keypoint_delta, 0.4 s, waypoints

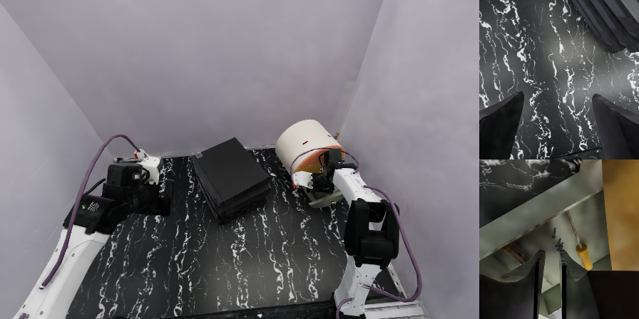R 309 797 522, -18 91 37, 3 -37 93, 15. L -265 598 352, 11 72 68, 99 1 -17, 80. Camera 873, -2 76 65, 100 3 0

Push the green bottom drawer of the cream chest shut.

R502475500503495517503495508 L501499500500498502500498502
